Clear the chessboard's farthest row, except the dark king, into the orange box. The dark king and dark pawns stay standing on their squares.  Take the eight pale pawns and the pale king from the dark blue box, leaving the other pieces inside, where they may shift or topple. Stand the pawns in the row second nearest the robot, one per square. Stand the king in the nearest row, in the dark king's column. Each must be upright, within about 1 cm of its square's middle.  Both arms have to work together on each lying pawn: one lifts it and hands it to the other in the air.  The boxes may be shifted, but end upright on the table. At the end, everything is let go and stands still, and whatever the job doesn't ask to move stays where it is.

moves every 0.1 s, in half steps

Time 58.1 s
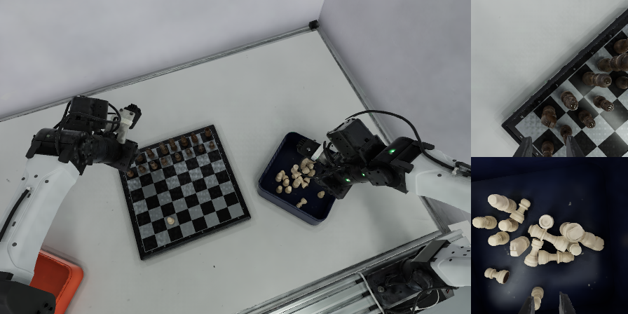C567 R551680311476595517565503576021 L433674328515591538592502460028

L502492501
L500492500
L500492500
L499492502
L499494502
L499494502
L499494502
L500492500
L500494500
R501500496500516500500 L502498501
R501500492500530500500 L502504501
R502500490502544501500 L502510501
R499498491504552501500 L501516503
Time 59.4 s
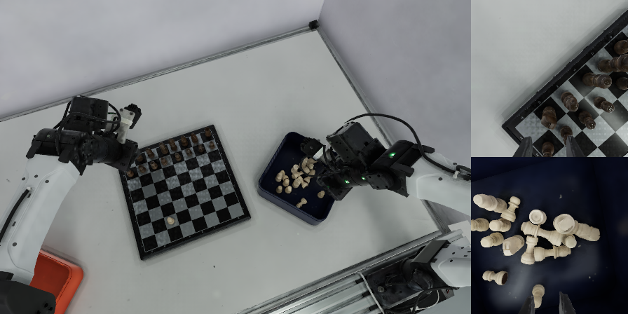C567 R552681310479596520575503567021 L433675328515591539592502460028

R497498492504556501500 L504522501
R498498495506560502500 L503520503
R500498496506560502500 L505522504
R502498494506562500500 L505524504
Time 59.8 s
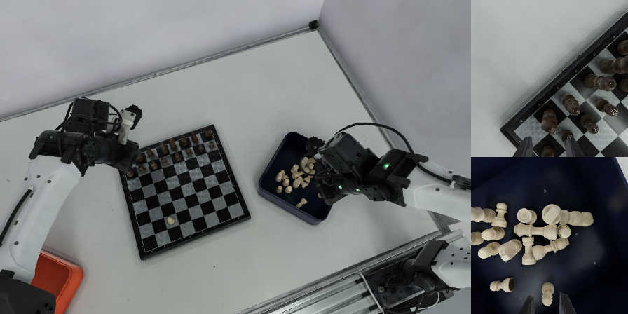C567 R551681309485595526589502545021 L433676329515591540592502460028

R504498495506562500500 L505528504
R507498494506562500500 L506532502
R509500495505562498500 L506534502
R509500495503562497500 L506538500
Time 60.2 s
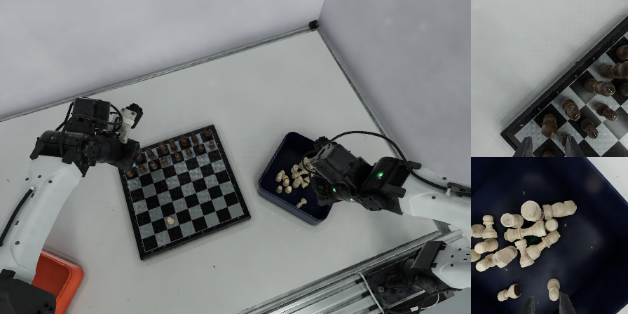C567 R552681308492595531598503519021 L433676330516590541591503460028

R507500494503562497500 L504542500494500500500
R503496497505562498500 L504546500494500500500
R501494498507562499500 L504548500494500500500
R503494497508562497500 L504548501494500500500
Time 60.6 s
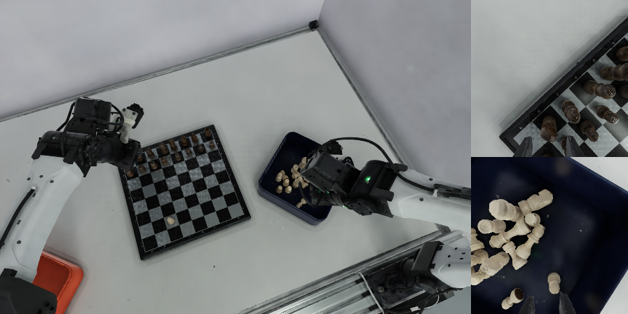C567 R553682306500595532599503490021 L434676330516590541591503459028

R506494496506562496500 L504548501494500500500
R507494494507562494500 L504548500493500501500
R507494494507560494500 L504544500493500501500
R507494492507560494500 L504540501
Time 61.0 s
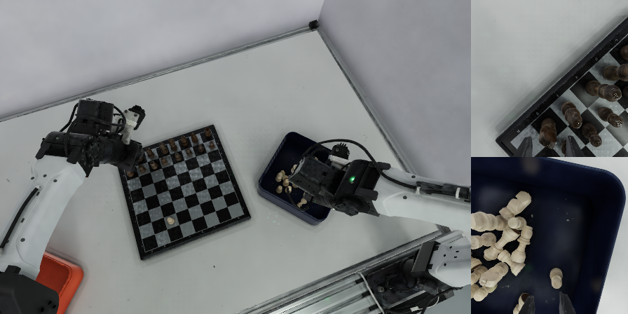C567 R553682305509594532593504462021 L434679330516590540591502459028

R510496491505560493500 L504536501
R510494491505560493500 L503532503
R509494493506544491500 L503528503
R509494495506526491500 L503528503
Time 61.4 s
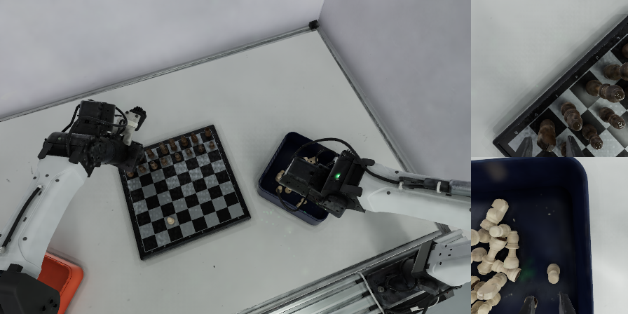C567 R553682304516594529580505440021 L434680330516590540591502459028

R510494496504512491500 L503526503
R507492499504504491500 L503526503
R506492500504500491500 L503524503
R504494501504498491500 L503514503
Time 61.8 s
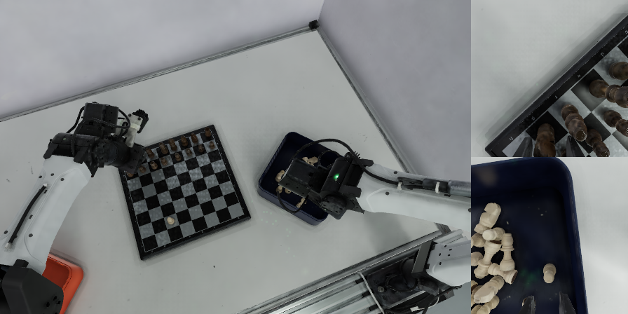C567 R554682304518594529577505436021 L434684330515591537591501459028

R504494501504498491500 L502500505
R502496501501498492500 L501490507
L500492504
L499496502
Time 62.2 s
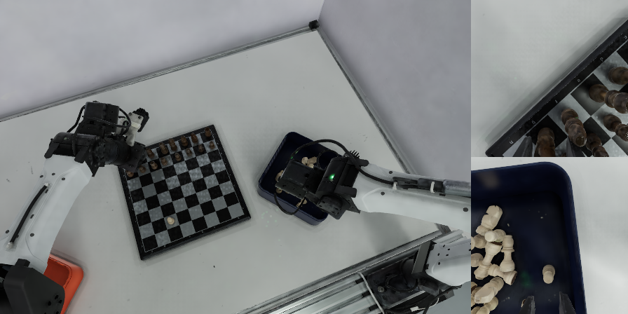C567 R554681304522593530578502437021 L435683331516591539591502459028

L499502497
L497502497
L497502497
L499502497
L500502496
L499502497
L499502497
L499502497
L500502496
L499502497
L499502497
L499502497
hold
L499502497
hold
R499514502
R499526502
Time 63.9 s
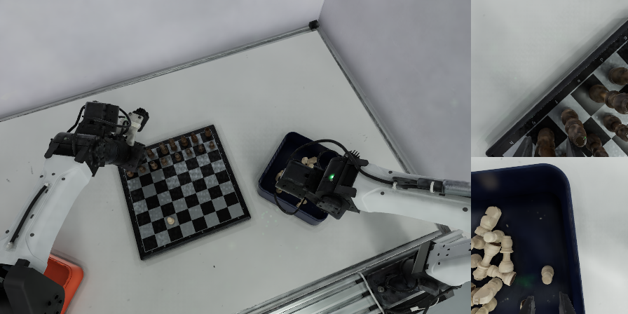C567 R554681304522593530578502437021 L435683331516591539591502459028

R500538504
R507544505
R512538503
R514532503
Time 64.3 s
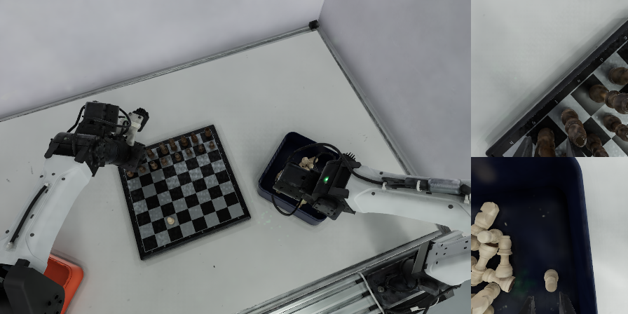C567 R553685304521593531578503437021 L435683331516591539591502459028

R513528505
R515528506
R517530505
R519530506
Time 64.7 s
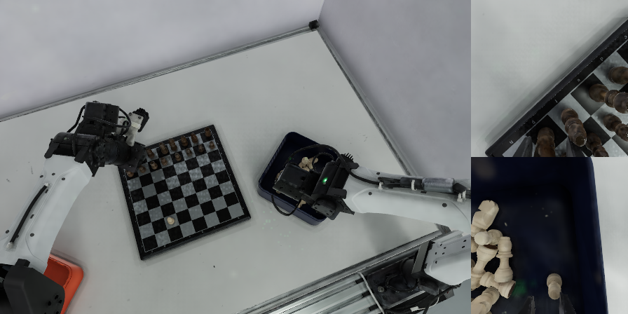C567 R553688305521593531578504438021 L435683331516591539591502459028

R519526506
R517524505
R516518502
R517516500
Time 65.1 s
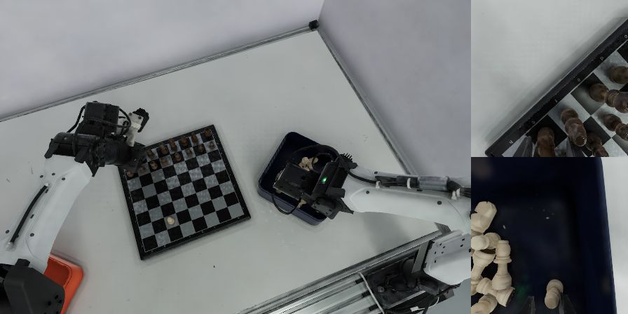C567 R553689306520593531578504438021 L435683331516591538591502459028

R518514498
R518514498
R518512498
R515510500
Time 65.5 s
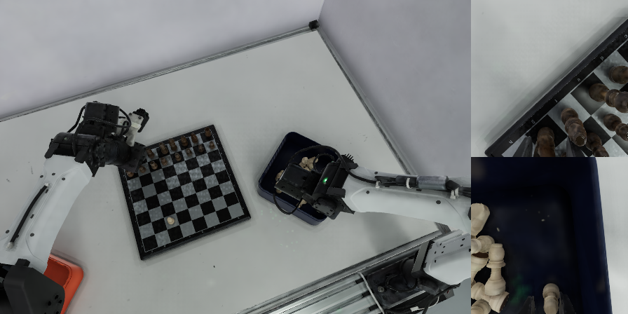C567 R555690306521593531578503438021 L435683331516591538591502459028

R509506499
R502504501
R500502500
hold
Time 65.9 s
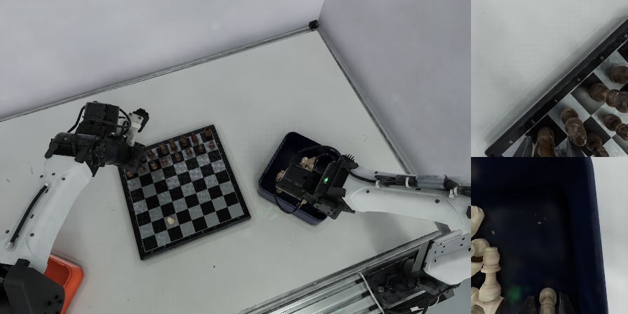C567 R555691306522593530578502438021 L435683331516591538591502459028

hold
hold
R501500498500500500479 L500500500500500500472
R501500498500500500479 L500500500500500500472
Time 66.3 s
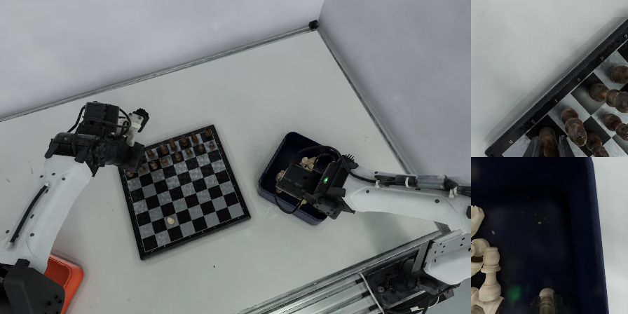C567 R555691306522593530578502438010 L435683331515591538591502459015

R501500498500500500490 L500500500500500500485
R500500500500500500491 L500500500501500498486
R500500500500500500491 L500500500500500500486
R501494498 L496496499
R501488498 L494492500
R501472498 L482480502
R501458498 L475468503
R503432499 L465456497
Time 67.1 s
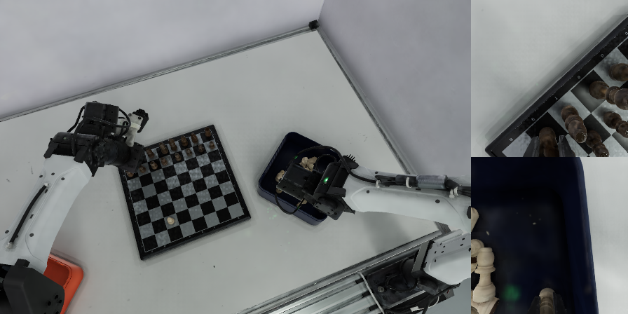C567 R557690305523593529578500438010 L434683330515592537591501459015

R495408502 L451442493
R480396503504496506491 L447442481504504500490
R475396499502492505491 L451434466507506499490
R461416491500484500491 L458430444510510497490
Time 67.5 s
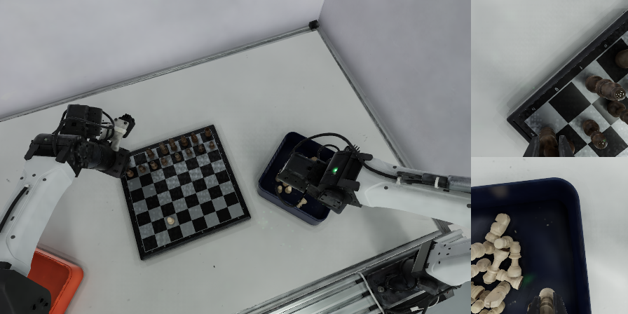C567 R554678307521593531578503438010 L425682324513594532592501461015

R446430483498476499491 L465424443515512495490
R447448481499476497491 L475430464519512495490
R441464481499474497491 L477440467519512495490
R436478483498474495491 L477454461517514494490
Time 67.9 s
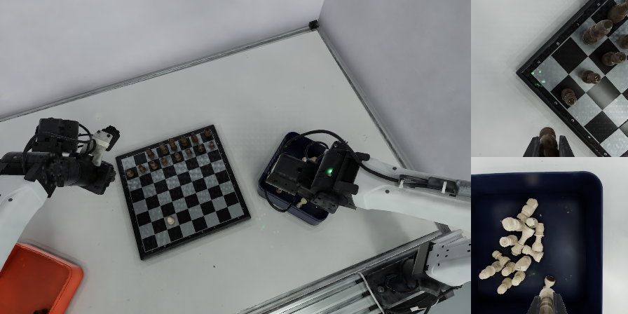C567 R545672305517593533585504447010 L420676313514594532591501458015

R421480482499470497491 L474462442513514494490
R436480487500476500491 L480460464515512495490
R432482486502474501491 L480452468517512496490
R426484486502472501491 L480454464519512497490
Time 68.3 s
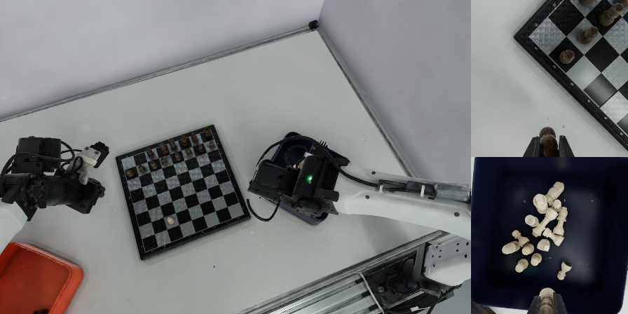C567 R536671303514593535591503458010 L416675303515594532589501455015

R405484484502466501491 L476464441515512495490
R423486487502472501491 L480464458513510494490
R423484489502472501491 L480460464515512495490
R419482487501470503491 L481464460515512495490
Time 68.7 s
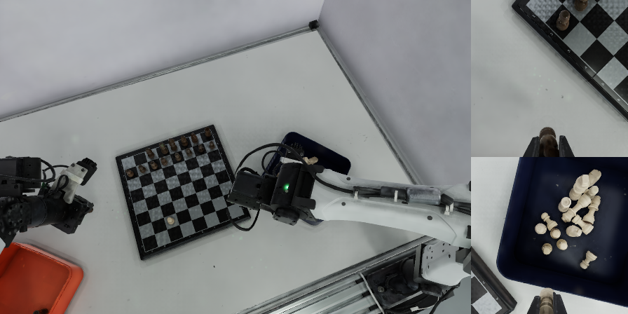C567 R524671301510593536595502470010 L411673293516593533588501453015

R398482485503466503491 L478472437510514496490
R422484484501472503491 L482470454510512496490
R423486482502470501491 L480466458512512496490
R420484483501470503491 L481470450510514496490
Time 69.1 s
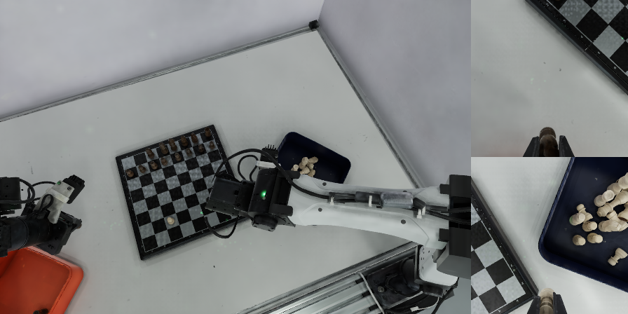C567 R513671300505593537599502483010 L407671283517593533587502451015

R400482482501464503491 L477478428509514495490
R421486482501472503491 L483476450509512495490
R422486480499470502491 L484474448509512495490
R423486478499468502491 L486478443506514496490
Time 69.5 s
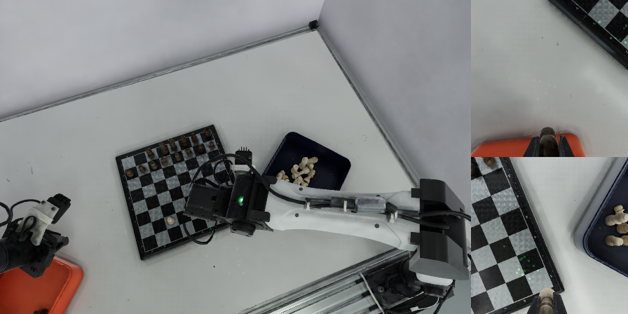C567 R501671299499592538600502497010 L403669274518592535586503448015

R399480477500464504491 L480484421504514495490
R422486475499470502491 L487482441504512495490
R424488474500468500491 L489484446504514495490
R425490472498468499491 L491492447504516495490
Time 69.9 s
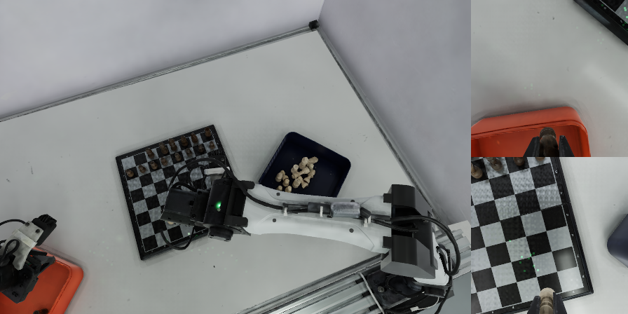C567 R489671297494592538599502511010 L399668264518592535584504446015

R407486474499464502491 L486500432500514494490
R400494471499462502491 L486506428502514494490
R402504465497460501491 L488512433505514493490
R430504470498466499491 L497512454505514493490
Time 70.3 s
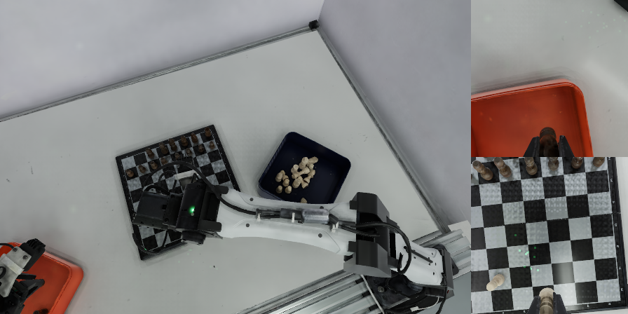C567 R474673296487592537597503526010 L394670253519592533583503445015

R443516471498470499491 L500528468503514493490
R450520474499472502491 L505538483505514493490
R453510477500478506491 L506536490507510494490
R459518477499482508491 L504536501509508495490
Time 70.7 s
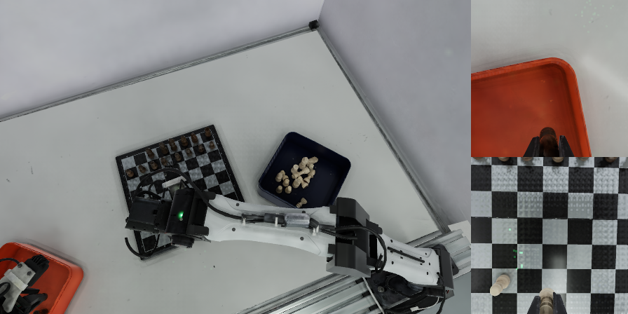C567 R470678294487593535593499536010 L394677247521593531581501442015

R464516481499488508491 L500530515510506496490
R466518482498492510491 L501530520510506496490
R472522483498494506491 L502530516509504495490
R477522482498494506491 L502520516509504495490
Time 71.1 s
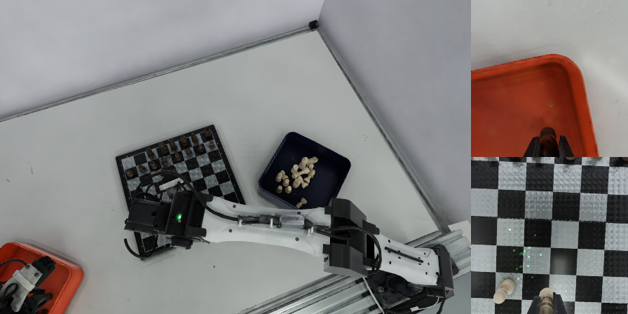C567 R468681294486593535593500538010 L394682247521593531581501441015

R479520483498494506491 L502514516509504495490
R479514483497496507491 L502512516509504495490
R479512483497496507491 L504514512507504494490
R479512483499496508491 L504516510507504494490
